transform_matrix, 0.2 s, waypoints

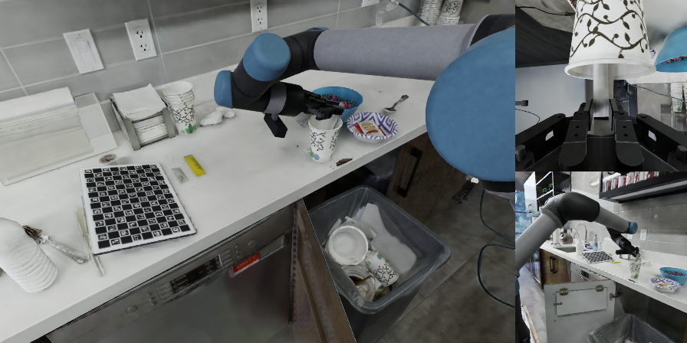R 666 8 156, -25 -91 -34, 97 -26 0, 20. Camera 179 514 524, 67 -38 -64, -52 -85 -5
matrix: 0.088 0.965 -0.247 0.666 0.326 -0.262 -0.908 0.008 -0.941 0.000 -0.337 0.156; gripper: 0.020

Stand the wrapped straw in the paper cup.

matrix: 0.082 0.966 -0.245 0.666 0.330 -0.259 -0.908 0.008 -0.940 -0.006 -0.340 0.156; gripper: 0.034
